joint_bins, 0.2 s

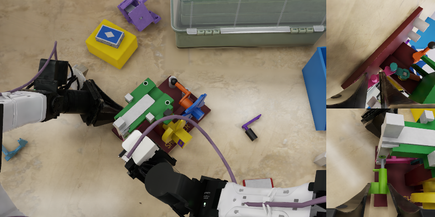R joints 70 96 38 32 28 2, 201 63 84, 68 61 -41, 71 -69 15, 26. L joints -8 109 49 -2 45 -56, 319 121 33, 21 -74 -64, 49 -48 72, 21. Camera 1 1 849, 38 1 -93, 0 -100 -1

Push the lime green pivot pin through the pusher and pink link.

128 128 128 128 128 128 1 128 128 128 128 128 128 60
